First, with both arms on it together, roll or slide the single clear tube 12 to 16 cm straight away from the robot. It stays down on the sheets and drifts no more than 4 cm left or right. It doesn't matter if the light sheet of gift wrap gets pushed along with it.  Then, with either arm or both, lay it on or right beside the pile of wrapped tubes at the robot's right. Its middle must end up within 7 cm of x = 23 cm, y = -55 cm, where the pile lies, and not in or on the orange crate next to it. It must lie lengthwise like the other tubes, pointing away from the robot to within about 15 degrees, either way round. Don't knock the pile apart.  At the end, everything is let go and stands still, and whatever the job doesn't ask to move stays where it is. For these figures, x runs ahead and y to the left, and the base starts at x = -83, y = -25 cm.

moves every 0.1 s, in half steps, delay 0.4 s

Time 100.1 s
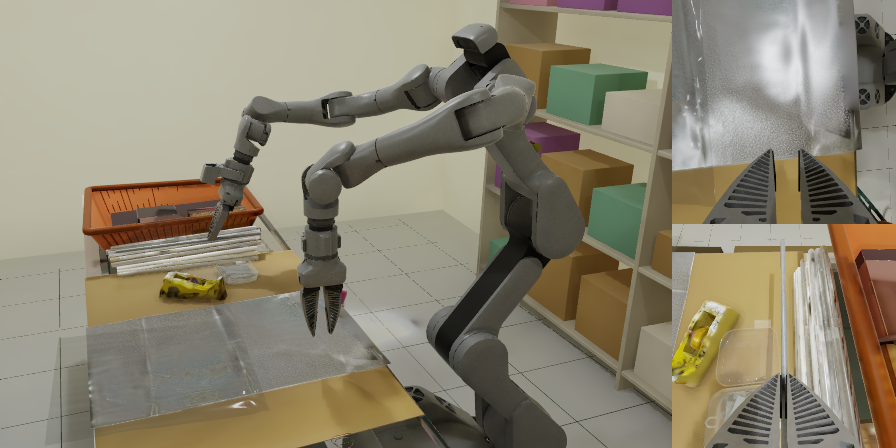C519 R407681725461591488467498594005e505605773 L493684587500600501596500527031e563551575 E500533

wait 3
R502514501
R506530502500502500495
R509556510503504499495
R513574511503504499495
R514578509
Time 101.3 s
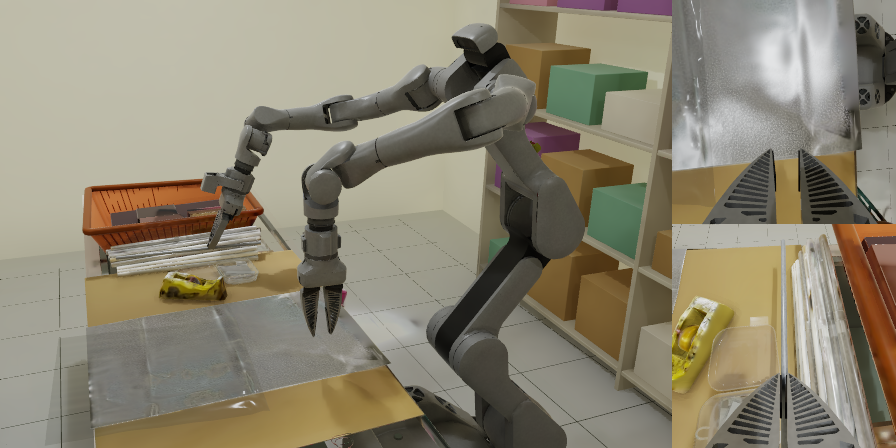C519 R407689725460591488470499595005e507608773 L493684588500600501596500527031e563551575 E500533

R506530506
R506526506
R507520504
R509516503
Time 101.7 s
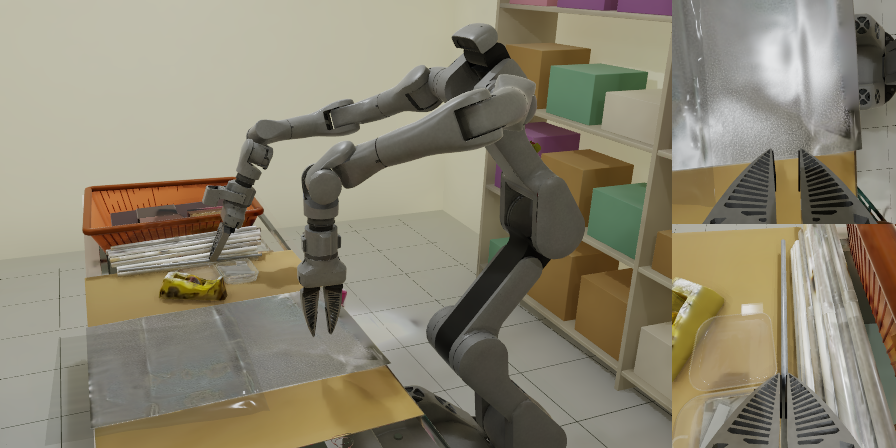C519 R407698726460591488470499595005e508611773 L493684588500600501596500527031e563551575 E500533

R509512505
R507512504
R507510504
R507510504
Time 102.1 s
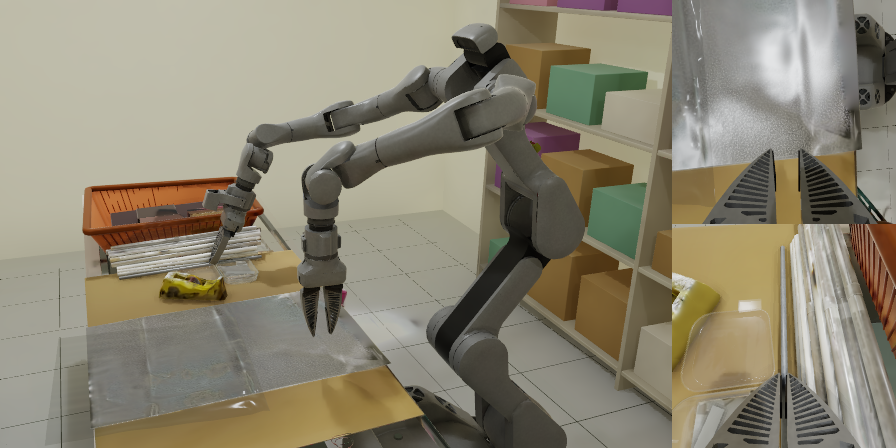C519 R407701726460591488470499595005e509612772 L493684588500600501596500527031e563551575 E500533

R505506504
R503504503
R503504503
hold
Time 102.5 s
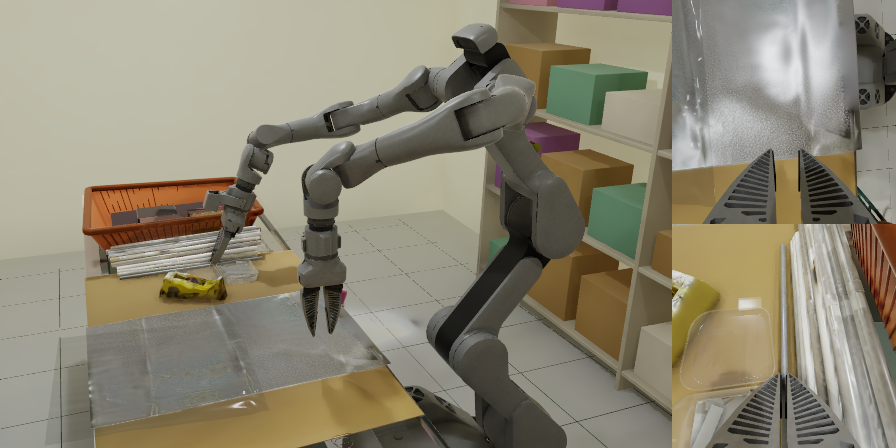C519 R407702726460591488470499595005e509612772 L493684588500600501596500527031e563551575 E500533

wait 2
R502502501501502498514
R502500501500502500505
R501498496
R502500494
R501500496
hold
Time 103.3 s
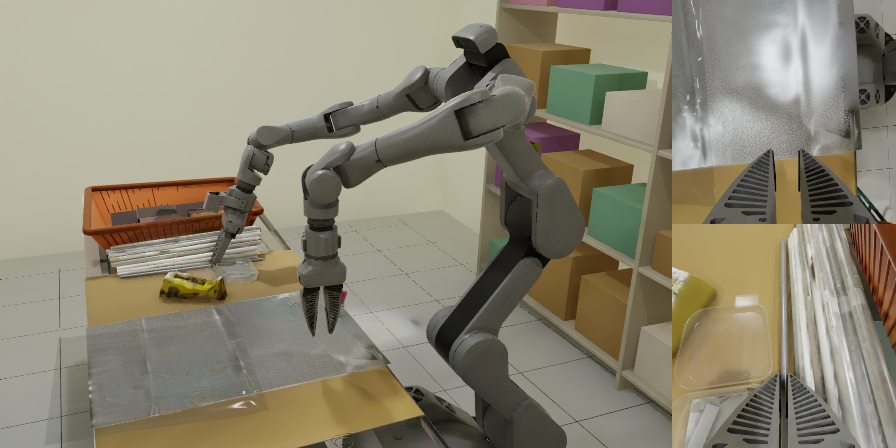C519 R407702727460591490471498596009e509613772 L493684588500600501596500527031e563551575 E500533

R501498496
R501488496
R504478495
R507456498
R508438501
R509418497
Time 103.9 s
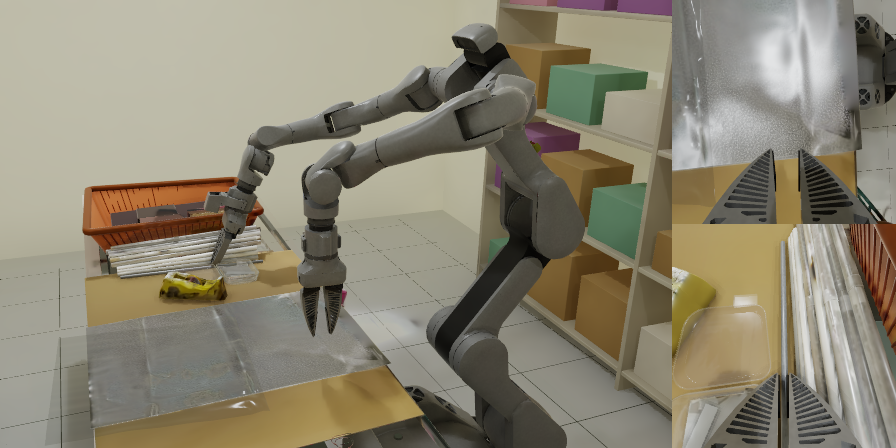C519 R408702727460591490471498596010e509612773 L493684588500600501596500527031e563551575 E500533

R511400491
R506404487501500503540
R502418488501498503540
R499440489499498502521e487462515
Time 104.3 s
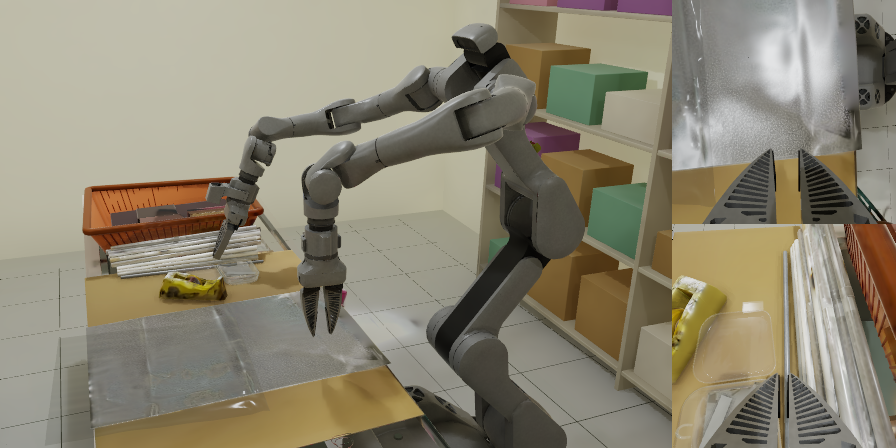C519 R411694726461592489471499596010e509610775 L493684588500600501596500527031e563551575 E500533

R496454494e489460520
R485462499
R485474499
R492488499
